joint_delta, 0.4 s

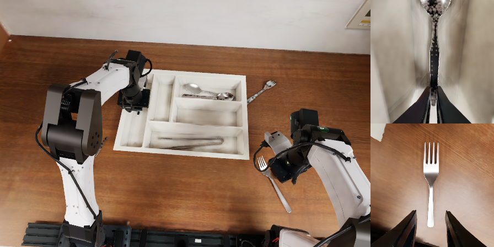R joints -5 76 48 -61 2 -34, 206 -272 86, -1 -2 -100, 48 -88 2, 34. L joints -9 123 91 -50 -1 -8, 428 188 21, 9 -1 -100, -1 -100 1, 8. Camera -6 7 794, 45 1 -90, 6 -100 2

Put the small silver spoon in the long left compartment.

R483493473511490510501 L500496496503495498492
